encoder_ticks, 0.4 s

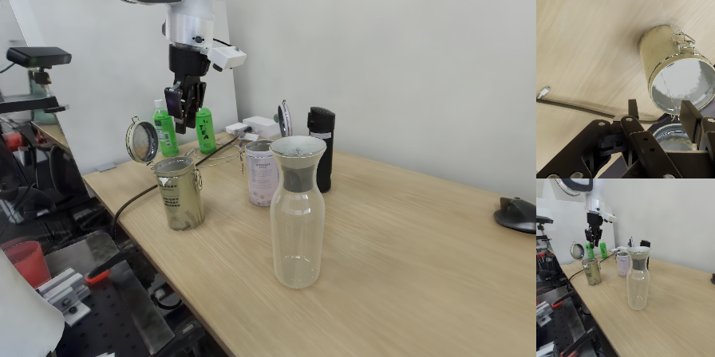R joints -49 -21 66 -142 37 121 -134, 388 178 227, -15 17 -97, -82 -58 3, 43. Camera 122 -401 396, 58 67 -46, 74 -67 -6
1494,1810,2803,435,2471,3424,521,43

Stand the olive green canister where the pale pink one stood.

1523,1784,2746,439,2484,3387,487,44
